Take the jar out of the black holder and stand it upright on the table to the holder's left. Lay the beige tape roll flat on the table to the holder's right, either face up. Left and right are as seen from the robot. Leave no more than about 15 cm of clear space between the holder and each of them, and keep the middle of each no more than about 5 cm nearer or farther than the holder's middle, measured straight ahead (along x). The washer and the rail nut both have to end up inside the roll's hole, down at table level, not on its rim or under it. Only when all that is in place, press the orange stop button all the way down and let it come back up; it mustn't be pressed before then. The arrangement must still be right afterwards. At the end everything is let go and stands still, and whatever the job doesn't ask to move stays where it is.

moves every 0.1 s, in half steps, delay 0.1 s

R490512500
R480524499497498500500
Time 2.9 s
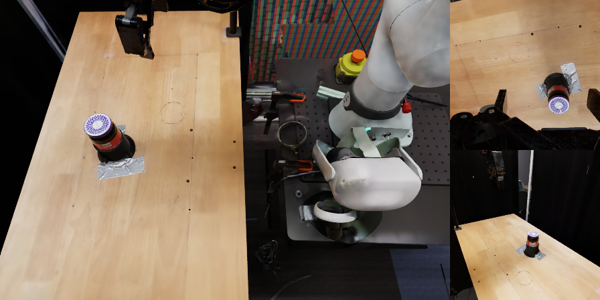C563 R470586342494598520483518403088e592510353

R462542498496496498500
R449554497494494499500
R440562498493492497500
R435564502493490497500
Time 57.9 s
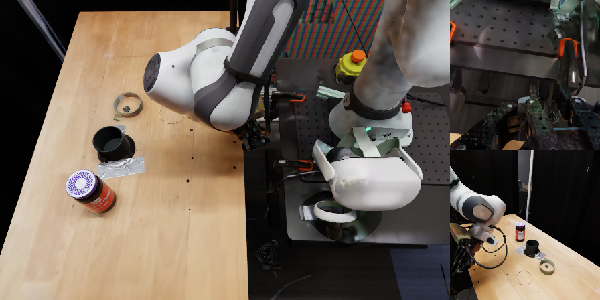C563 R526663339566575508514498401025e553518355

R581492462501506487500
R581500465502506489500
R570512470500504493500
R555518473
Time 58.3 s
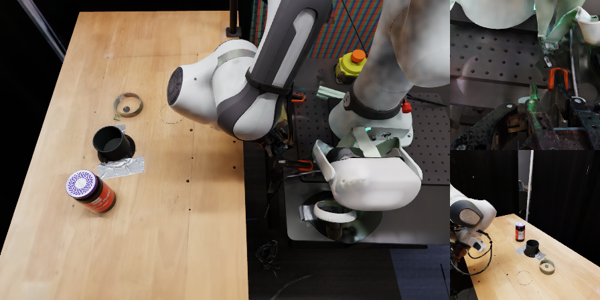C563 R541664335572569507511499401025e555517354

R540520477
R519512479
R509512479
R504512478
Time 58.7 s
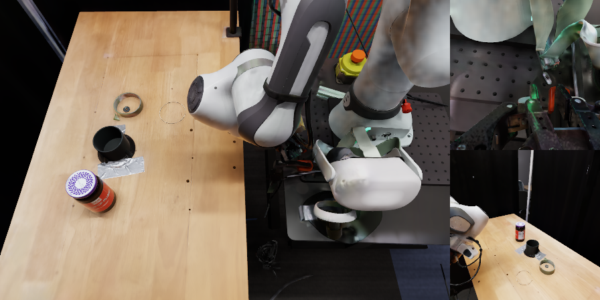C563 R550667335573568507510499401025e556517353

R504512478
R503512476
R501510477
R498512477
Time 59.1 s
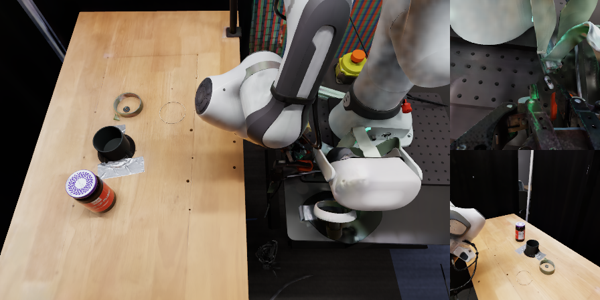C563 R553669335572569507510499401025e556517353

R497512475
R497512475
R493510473
R490506473
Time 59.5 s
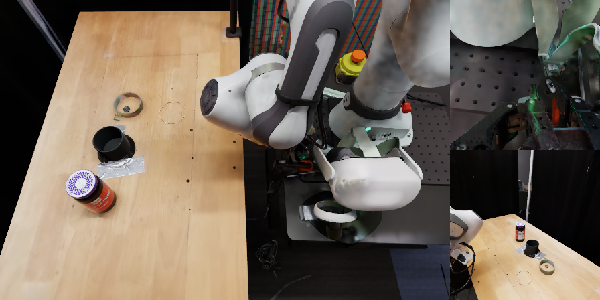C563 R555671336572569507510500401025e555517353

R486504473
R484502474
R483502473
R483502473
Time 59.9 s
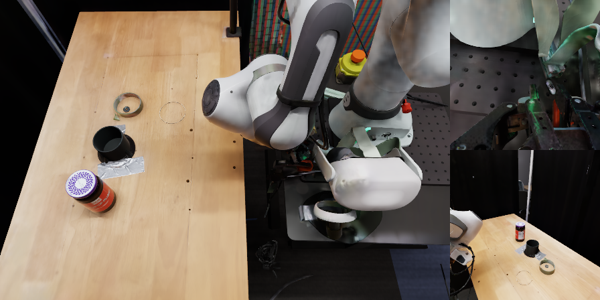C563 R555671336572569507510499401025e555517353

R484502477
R486502483
R490500490
R497500495
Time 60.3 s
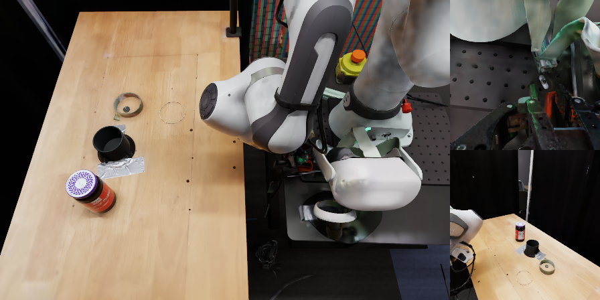C563 R553672333571570506510498401025e554518352

hold
R503496500
R502496503
R502496503
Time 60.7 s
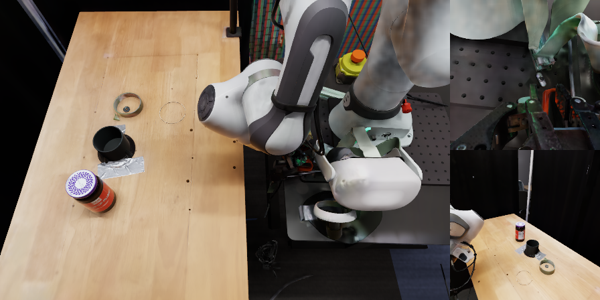C563 R553672332572569506510498401025e553518352

R502496503
R502496503
R502496503
R502496503
R502496503
R501496502
R500496503
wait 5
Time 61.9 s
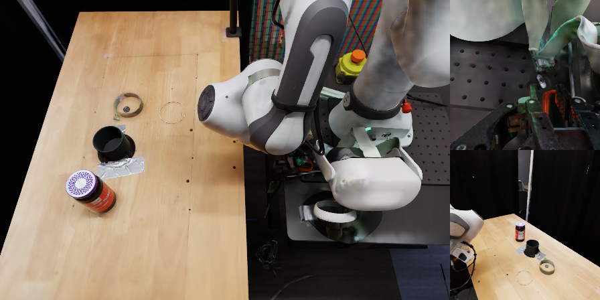C563 R553672332572569506510498401025e553518352

hold
hold
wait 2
R516514501
R527526500
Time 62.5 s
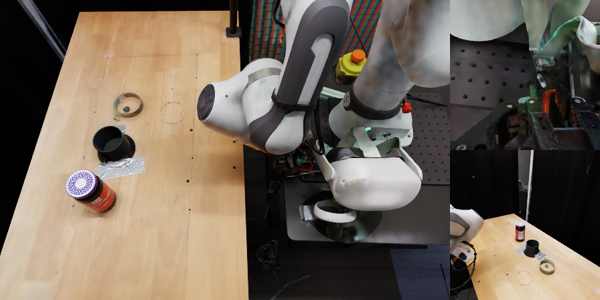C563 R553671332572569506510498401025e554518352

R538538498
R538546495
R530542491
R526540489
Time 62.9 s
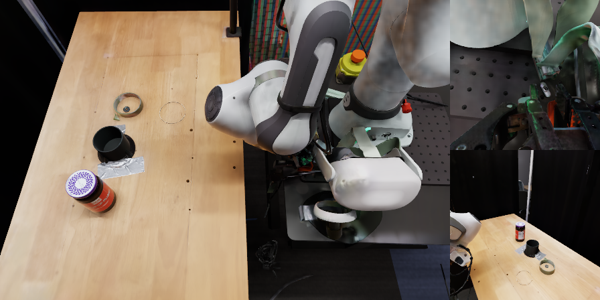C563 R558674334573568506510499401025e553518352

R521536488
R515532487
R511528487
R508526487
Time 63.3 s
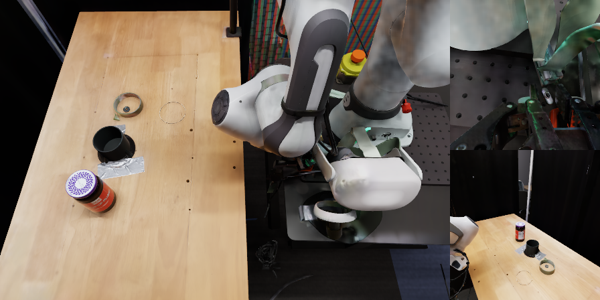C563 R561676334573568506510499401025e550520352

R505522487
R504520488
R504520488
R504520488
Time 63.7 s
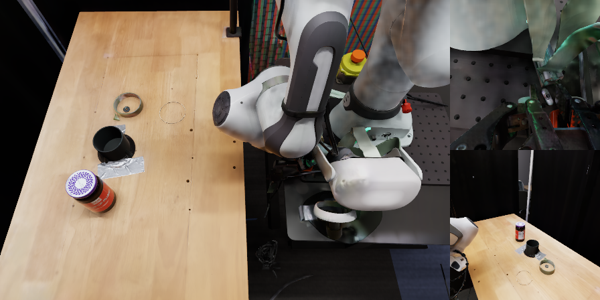C563 R561677334573568506510498401025e549520352

R506524488
R510524490
R510522493
R509520496
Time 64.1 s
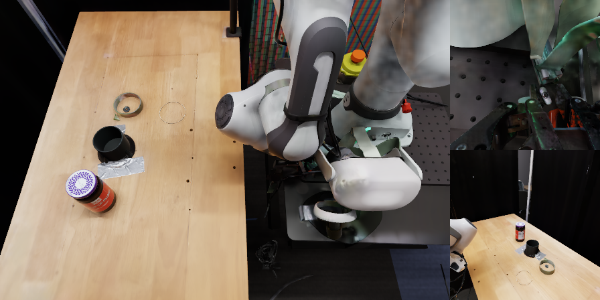C563 R562679333572569506510498401025e548521352

R506518498
R506516498
R504512499
R502508499
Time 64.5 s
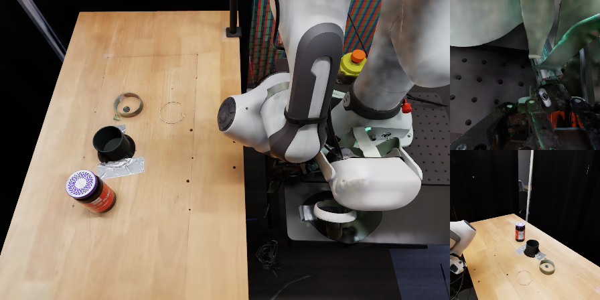C563 R563681332572569506510498400025e546522352

R500506500
R498506501
R498506501
R498504501
R498504501
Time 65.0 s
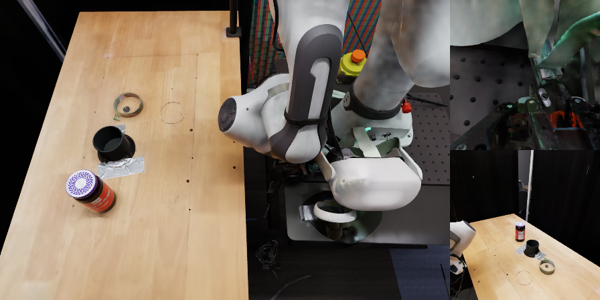C563 R563681332572569506510498400025e545523352

R498504501
R498504501501500502474
R498504501501500502474
R498504501501498502477
R498498504501498502487e506496498
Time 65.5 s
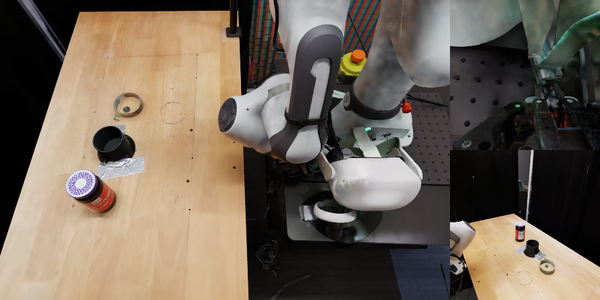C563 R563681332572569506509499400011e545523351

R498498504501498502491
R498498504500498500491
R498498504500498500491
R498498504
R498498504
R498498504
R498498504
R498498504
R496494505
R495488506
R490480510
R486472512
R467450516
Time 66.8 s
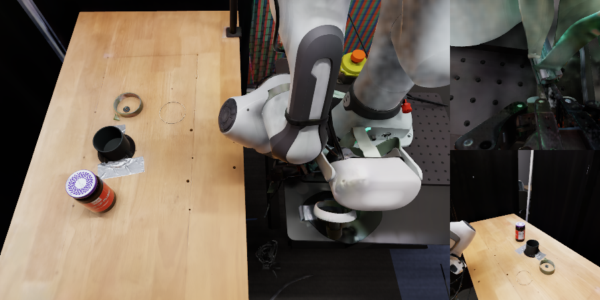C563 R563681332572569506510499400009e546522351

R452430519
R423404516
R399386510
R392392513497500500491
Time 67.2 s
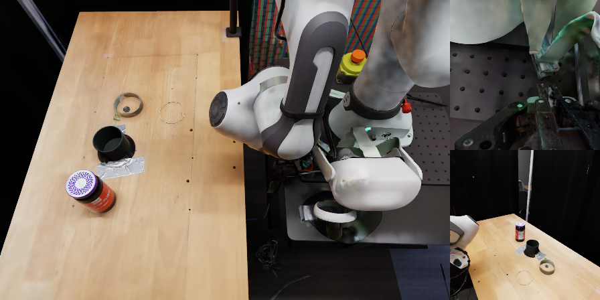C563 R556675332571570507509500400009e551519352

R395404518
R423428523
R428444529500506500491
R425456533501514502491
